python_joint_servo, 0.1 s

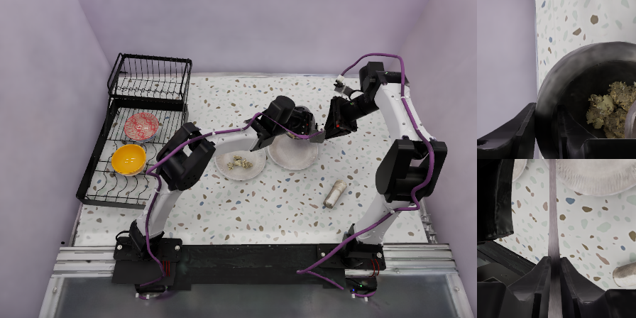R joints -2 103 94 -74 -34 -1, 325 -215 178, 11 56 -82, 7 -83 -56, 9. L joints -49 126 92 13 5 67, 432 -164 147, 54 -76 -36, -53 1 -85, 17. Camera -195 32 942, 49 1 -87, 4 -100 1
right.servo_j([-0.034, 1.803, 1.636, -1.284, -0.599, -0.023])
right.gripper.move(0.009)
left.servo_j([-0.857, 2.194, 1.597, 0.235, 0.088, 1.169])
left.gripper.move(0.017)

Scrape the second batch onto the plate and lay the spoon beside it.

right.servo_j([-0.056, 1.674, 1.542, -1.340, -0.602, -0.051])
right.gripper.move(0.000)
left.servo_j([-0.854, 2.187, 1.593, 0.352, 0.068, 1.171])
left.gripper.move(0.000)
